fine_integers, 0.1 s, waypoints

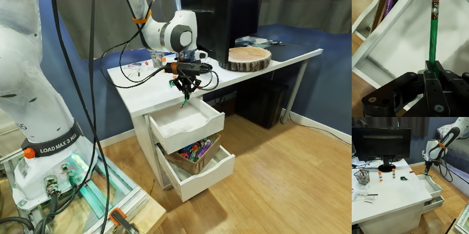R 519 -33 43, -3 1 -100, -37 93 2, 7. Camera -26 -501 438, 57 58 -58, 67 -74 -9
51864,-3259,4336,5942,-30556,-235,734

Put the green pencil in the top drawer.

51874,-3509,-4010,6543,-30697,-81,0
